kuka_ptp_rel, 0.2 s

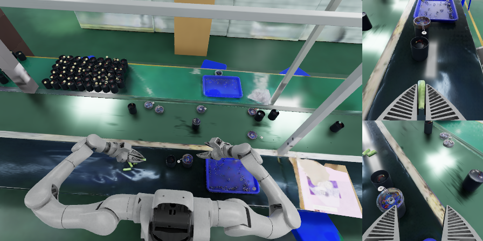R joints -81 -61 9 -138 34 -60 43, 427 -146 142, 36 57 -74, 86 -50 3, 87. L joints 124 84 -36 -109 -37 6 -62, 350 233 113, 8 -67 -74, -99 -12 0, 12. Camera -129 -20 1301, 55 2 -83, 6 -100 2

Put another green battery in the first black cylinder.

R: PTP_REL {A1 -3.99, A2 1.31, A3 6.90, A4 3.63, A5 -0.09, A6 -0.81, A7 -0.14}
R: GRIP(87.5)
L: PTP_REL {A1 -9.91, A2 2.18, A3 10.09, A4 -3.76, A5 -1.86, A6 3.56, A7 3.38}
L: GRIP(6.7)
